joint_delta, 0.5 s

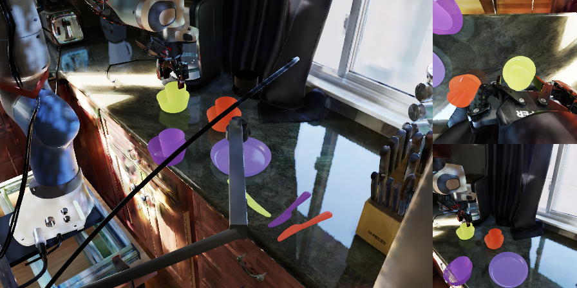R joints 6 0 12 -132 1 133 18, 481 167 109, -2 1 -100, 0 100 1, 88. Camera -147 -859 746, 50 62 -60, 78 -62 0

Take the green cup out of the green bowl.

R506525504516475511529500
